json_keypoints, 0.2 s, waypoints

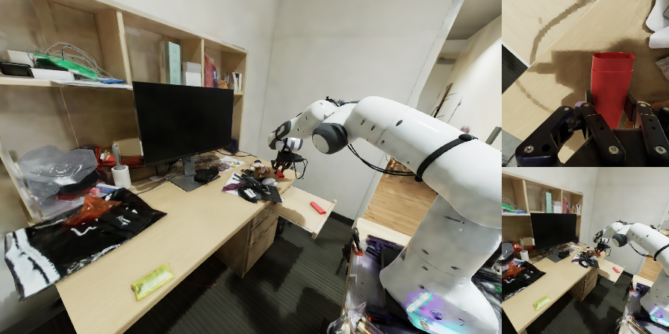R 615 -511 39, 11 -12 -99, 69 72 0, 40. Camera 233 505 549, 46 -78 -42, -83 -55 11
{"arm": {"points": [601.7, -497.0, 157.3, 594.5, -532.6, 39.0, 636.2, -489.2, 38.7]}}

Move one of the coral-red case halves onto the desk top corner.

{"arm": {"points": [600.8, -496.1, 156.5, 607.0, -517.8, 38.2, 621.5, -502.7, 38.0]}}
